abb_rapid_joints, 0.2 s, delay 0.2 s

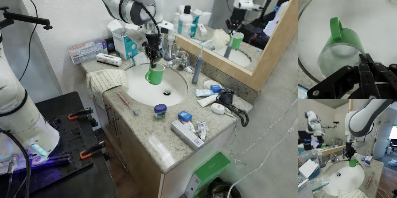R joints 12 16 -1 -122 -4 139 15, 567 102 122, 3 -4 -100, 1 100 -4, 6. Camera 177 -518 597, 37 62 -70, 87 -50 1
MoveAbsJ [11.9,15.6,-0.9,-122.3,-4.2,138.6,14.6], vmax, fine, tool0;
g_MoveTo 5.5;

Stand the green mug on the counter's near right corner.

MoveAbsJ [6.1,0.0,-7.5,-135.1,-6.9,138.5,22.2], vmax, fine, tool0;
g_MoveTo 0.3;
